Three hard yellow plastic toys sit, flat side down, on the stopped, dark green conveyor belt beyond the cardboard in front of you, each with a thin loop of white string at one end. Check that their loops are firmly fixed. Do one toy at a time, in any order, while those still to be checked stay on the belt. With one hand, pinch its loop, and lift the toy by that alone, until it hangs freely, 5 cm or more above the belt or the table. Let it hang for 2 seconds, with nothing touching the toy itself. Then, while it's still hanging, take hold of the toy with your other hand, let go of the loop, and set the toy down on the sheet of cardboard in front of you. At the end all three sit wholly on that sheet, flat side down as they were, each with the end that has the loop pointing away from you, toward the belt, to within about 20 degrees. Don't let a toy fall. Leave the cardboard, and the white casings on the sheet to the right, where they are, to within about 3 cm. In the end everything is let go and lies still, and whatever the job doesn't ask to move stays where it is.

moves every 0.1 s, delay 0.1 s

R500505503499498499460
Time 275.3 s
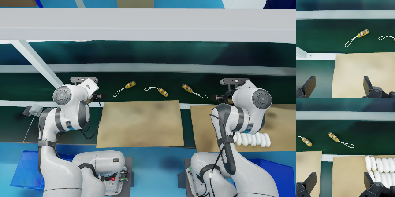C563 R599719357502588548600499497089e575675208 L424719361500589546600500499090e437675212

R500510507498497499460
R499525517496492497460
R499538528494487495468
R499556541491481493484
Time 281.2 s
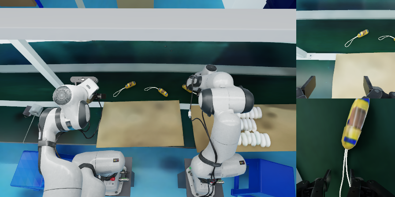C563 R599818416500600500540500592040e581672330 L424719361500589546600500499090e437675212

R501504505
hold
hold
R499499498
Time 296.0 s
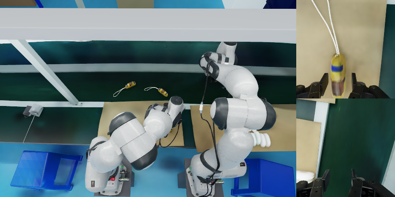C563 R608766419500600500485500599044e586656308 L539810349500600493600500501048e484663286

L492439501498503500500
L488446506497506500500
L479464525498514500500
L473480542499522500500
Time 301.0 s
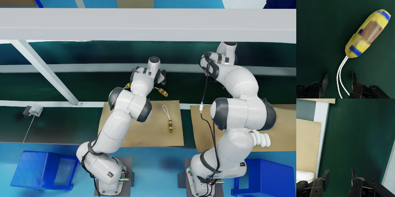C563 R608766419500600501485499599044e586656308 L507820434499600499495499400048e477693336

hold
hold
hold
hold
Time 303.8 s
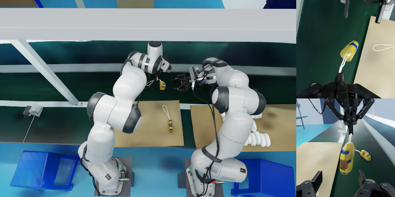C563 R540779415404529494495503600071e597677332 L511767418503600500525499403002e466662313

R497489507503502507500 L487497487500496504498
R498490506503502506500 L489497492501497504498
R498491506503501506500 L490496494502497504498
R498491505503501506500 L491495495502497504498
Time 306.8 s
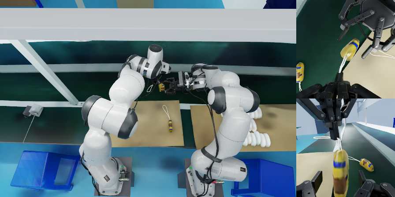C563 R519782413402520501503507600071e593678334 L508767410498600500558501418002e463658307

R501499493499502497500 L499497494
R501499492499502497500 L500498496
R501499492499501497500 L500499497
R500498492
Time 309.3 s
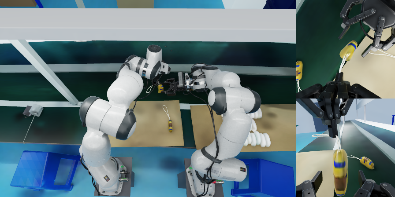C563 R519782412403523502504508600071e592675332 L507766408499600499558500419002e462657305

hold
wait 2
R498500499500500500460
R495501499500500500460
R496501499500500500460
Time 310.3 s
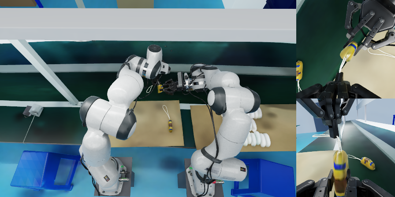C563 R518782411403523502504508600027e592675332 L507766408499600499558500419002e462657306

R500500501500501500473
R500500501500501500473
hold
hold
hold
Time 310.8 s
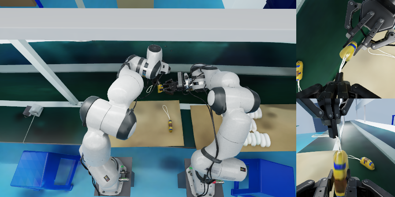C563 R518782412403523503505509600027e592676332 L507766408499600499558500419002e462657306

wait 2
L495500502500500500539
L490500503500500500539
R500500495496499498490 L474500507500500500538
R500500491493499496490 L461500510500501500524
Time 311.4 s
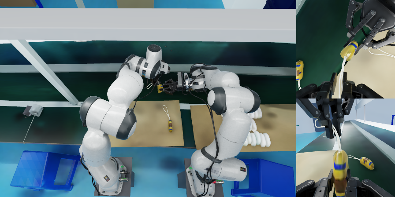C563 R518782412403523503505509600027e591675332 L506766409499600500559500419023e461657306

R499501480483500489490 L442500514500502499511
R498501468475499482490 L429501516
R497500452466500472490 L421502515
R498496440460501464490 L420503513
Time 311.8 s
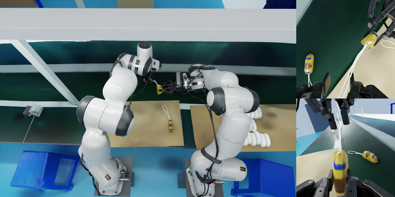C563 R517785409405530500508526596027e589673330 L490766416498600500559501419040e458657308

R501493433460506458490 L422508512500501499500
R504491430463509454490 L425513511501500498500
R507492430468513452490 L427524512501499498500
R509493430472516452490 L427534515501498498500
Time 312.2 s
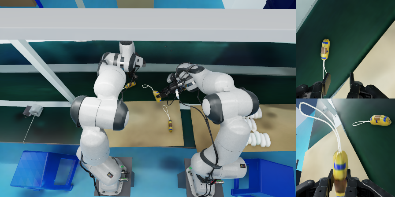C563 R513786394421560485530558576027e580663319 L465767421498600499560500420040e453658311

R511496432478520453490 L433544516501497499500
R512498436483521455490 L439549516502496500500
R514498452490516466490 L462537511
R513502453494517468490 L476536509502498501500
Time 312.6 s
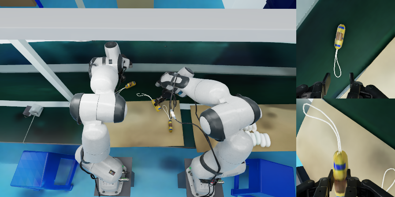C563 R511785376451584478567553552027e573654303 L445778426500600498564499424040e451661318

R514508452496519467490 L486535507502498500500
R513518447499523466490 L493539506502497499500
R509525443501525466490 L495544504502497499500
R508530447504524470490 L497545503501497500500
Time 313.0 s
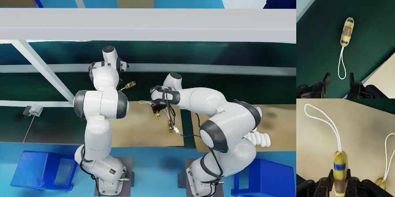C563 R511789363475595479590530531027e570651295 L440789428499600499568500427040e452665323

R510532453506524474490 L498545502501497500500
R512533468507519481490 L499537501501497500500
R512535480506516486490 L499530502502497499500
R511534491504509491490 L499518503502498499500
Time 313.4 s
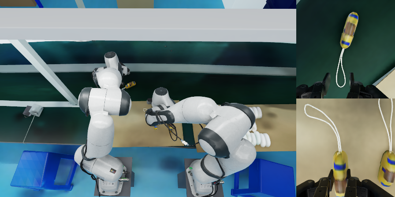C563 R510799348495599486600506507027e566651293 L439801427499600498571499429040e454670329

R509534498502505494490 L500509503
R507529502501501496490 L500503503
R506525504501500497490 L500500503
R506518505501499497490 L500500503
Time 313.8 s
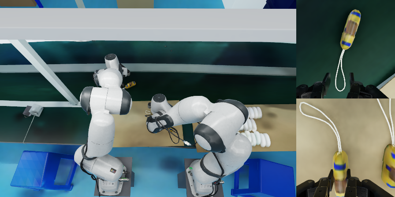C563 R511808345498599488600502500027e564653297 L439805428499600498572499430040e454672331

R505512506502498497490 L500501502
R504508506502498498490
R504507506502498498490
R504507506502498498490
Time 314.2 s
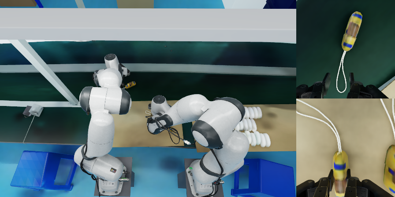C563 R512811345499599488600501499027e563655300 L439805429500600499572500430040e453672331

R504508506502498498490 L501500498
R504508506502498498490 L501499497
R504508506502498498490 L500499497
R504508506502498498490 L500499497
R504508506502498498490 L500499497
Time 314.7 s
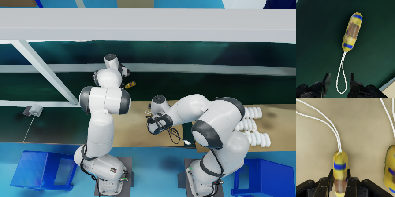C563 R512811345499599488600501499027e562655300 L439805429500600500572500430040e453672331

R504508506 L500499497
R504508506 L500499497
R504508506 L500499498
R504508506 L500498498
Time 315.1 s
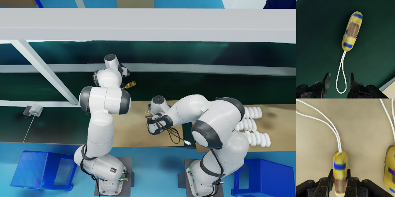C563 R512812345500599488600500499027e562655300 L439805428500600500572500430040e453672331

R504508506 L501498499
R504508506 L501498499
R504508506 L501498499
R504508506 L501498499
R504508506 L501498499
R504508506
R504508506
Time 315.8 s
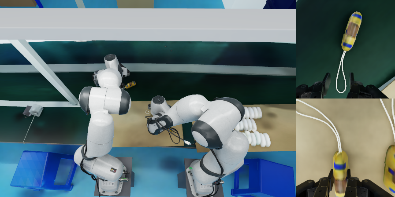C563 R512812345500599488600500499027e562655300 L439805428500600500572500430040e453672331

R504508506
R504508506
R504508506
R502507503501498499540 L498505500500503501500
R500507500501498499540 L497510501500506501500
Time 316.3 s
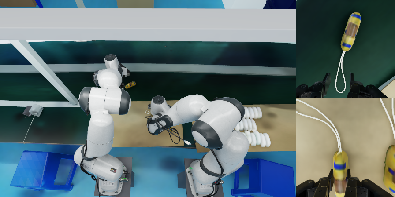C563 R512812345500599488600500499027e562655300 L439805428500600500572500430040e453672330

R500505501501498499540 L497521501500507501500
R501503500500498498537 L497532502500506501500
R502487500500498498523 L496537504500504501500
R502473502501498498510 L495539505
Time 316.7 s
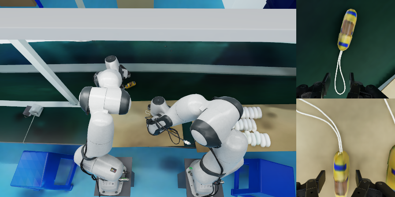C563 R511813345499599488600501500066e562655301 L440808427500600500567500426040e453672331

R503455502 L495533507
R504439500 L497527508
R504440498 L498520509
R505447496 L499516510
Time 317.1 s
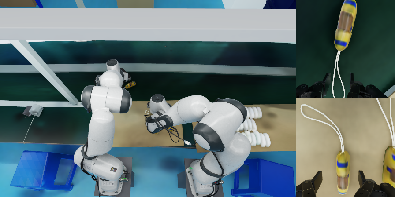C563 R511806347500599489600500500072e564653297 L439815426498600499566501425040e453676334

R505464494 L499513511
R506478493 L498512511
R506488492 L498512511
R506492491 L498512511
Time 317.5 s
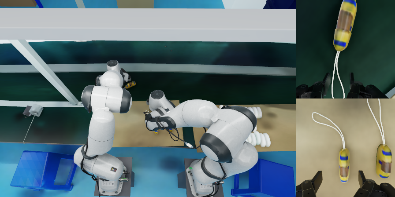C563 R510796348501600491600499500072e567650288 L439816426498600499566501425040e453676335

R506493491 L499512511
R506493491 L499512511
R506492493 L499511510
R505492495 L499509509
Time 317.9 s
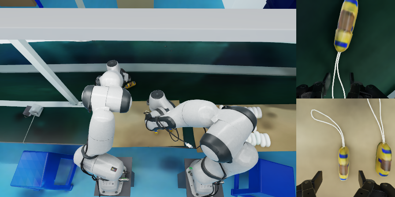C563 R511796346501599489600499500072e567650288 L439818426499600500566500425040e453677335

R504494498 L499505506
R503496499 L500501503
L501498500
L501498498
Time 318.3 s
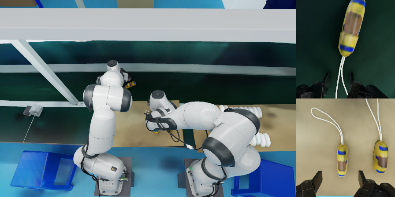C563 R512794345501599489600499501072e568649285 L438820429499600500566501425040e453680338

R500502501 L501498497
R499502502 L501498497
R498502502 L501498497
R498502501 L501498497
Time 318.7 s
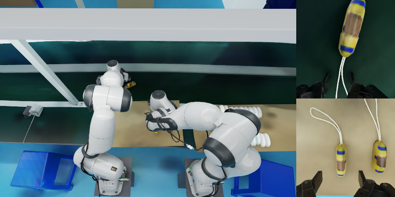C563 R512794345501599489600499501071e569649285 L438820429499600500566501425040e453680338

R498502501 L501498497
R498502501 L501498497
R498502501 L501498497
R498502501 L500498497
R498502501 L500498497
R496501504498498502500 L500498497500500499460
R495501507497497503500 L500498497500500499460
R490498517493492506500 L500498497500500499461
R487496526490488509500 L500499497500500500478
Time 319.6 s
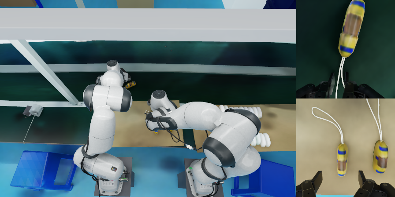C563 R512794345499599488600501504071e568649285 L439820429499600500566500425014e453680337

R481493538488482515500 L500500498500500500494
R477493548486478520500
R475493553488476525500 L500496499
R474494556489475529500 L500493500
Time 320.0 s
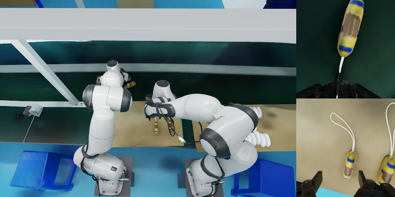C563 R507790354487596477596518521071e568651293 L439820428500600500566500425002e453679337

R473495556493476532500 L500480500
R473495555496476534500 L500469500
R472494555501477536500 L499450499499501500498
R471493554505479537500 L497436498499503501498
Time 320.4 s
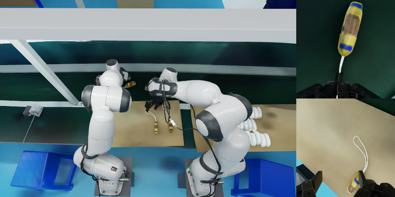C563 R501787369463586466576549542071e569657307 L439815429501600501567500425002e452677335

R471492554511481539500 L497425495499507502498
R471491553514482540500 L498421491499510503498
R472491553520484540500 L502421484499515503498
R473490553523486540500 L505422478500519503498
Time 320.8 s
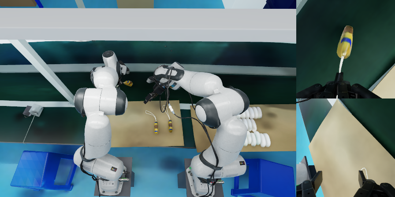C563 R493784385438570466541567562071e573664320 L440795429502600500561499421002e449667326

R473491553528489539500 L508429472500521503498
R474491552532491538500 L509435468500522503498
R474491552537494536500 L509450468500521504498
R475493553540497534500 L508462471500519504498
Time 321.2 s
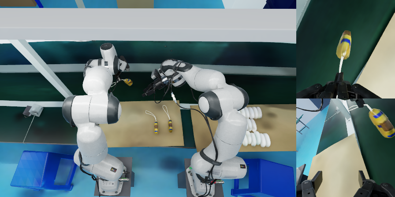C563 R486779400416549476507553585071e579672329 L444773422503600500544499410002e445657313

R477495549539499528500 L504479479500514504498
R479497544537501523500 L501490487500510504498
R483500534528502516500 L497497494500505504498
R487502525520503511500 L495499500500503504498
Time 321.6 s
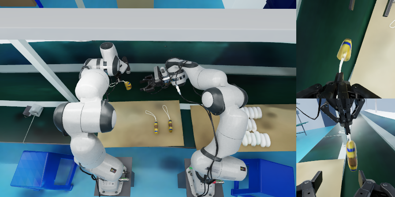C563 R480776413405528491495514599071e585680336 L447766415503600499531499405002e442653304

R492504516511502505500 L495498503501501504498
R495505509505501502500 L495497505501501504498
R496506505 L495496505501501504498
R497506503 L496496505501500503498
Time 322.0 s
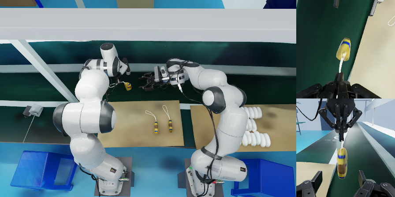C563 R478775418403522496496500600071e587684339 L446767414502600499528498404002e442652304

R497507502 L497496505
R498508502 L498497505
R498507502 L499498505
R498506502 L499499504
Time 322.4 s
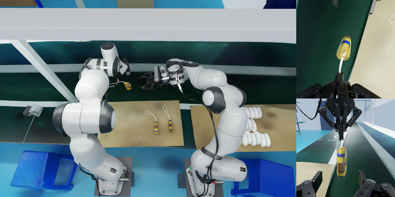C563 R478775418403522496496500600071e587684339 L446766414500600499528499404002e442652304

R498504501 L500500503
R499502500 L499501502
L499502501
L499502501
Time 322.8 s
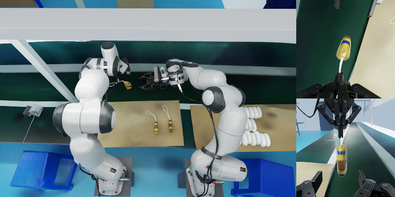C563 R477776419402522497497500600071e587686340 L446765415500600500529500404002e442652304

L499502501
L500502501
L500502501
L500502501
L500502501
L500502501
L499502501
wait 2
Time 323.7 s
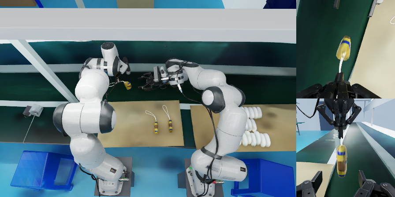C563 R477776419402522497497500600071e587686340 L446766415500600500529500404002e442652304

hold
hold
hold
hold
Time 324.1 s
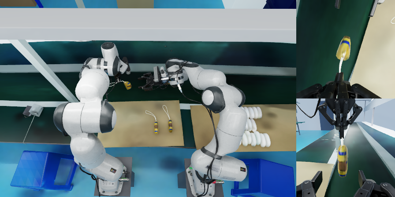C563 R477776419403522496496500600071e586686340 L445766415499600500529500404002e442653304

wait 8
R496502498
R493503498
R484506498
R476510499
R465513500499500500500
R457514502
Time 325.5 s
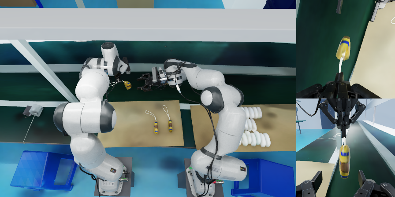C563 R474777417403524495495500600071e584686340 L445766415499600500529500404002e442653304

R455514506498501502500
R457514509498502503500
R467511512498503504500
R476509513499503505500
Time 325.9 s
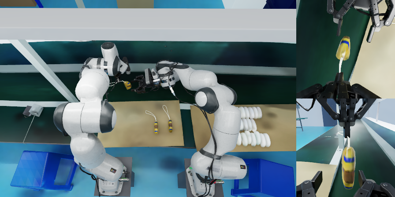C563 R462780414404527493493500600071e579688341 L445766415499600500529500404002e442653304

R486506514499503505500
R491503514499504505500
R494502513499504504500
R494502512499503504500
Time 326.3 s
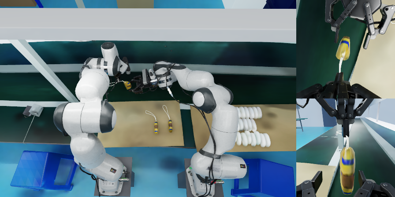C563 R459782415404526493493501600071e576691343 L445766415499600500529500404002e442653304

R494501511499503504500
R494502510499503504500
R494502509499503504500
R494501507499503504500
